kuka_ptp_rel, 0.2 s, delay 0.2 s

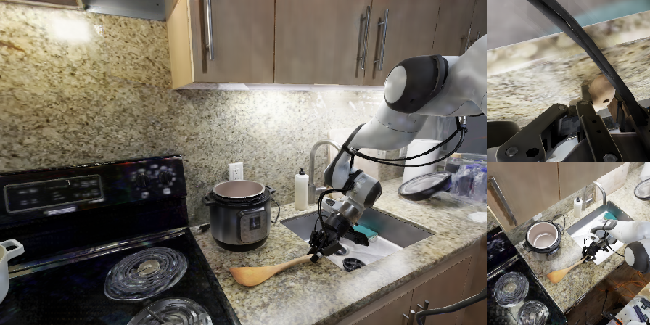R joints -30 52 6 -99 44 113 -136, 529 -75 172, -3 78 -62, -97 12 20, 22. Camera 3 423 675, 88 -42 -24, -43 -90 -2

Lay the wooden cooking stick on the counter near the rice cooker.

PTP_REL {A1 0.07, A2 -0.32, A3 0.00, A4 -0.42, A5 0.13, A6 0.37, A7 0.15}
GRIP(49.0)
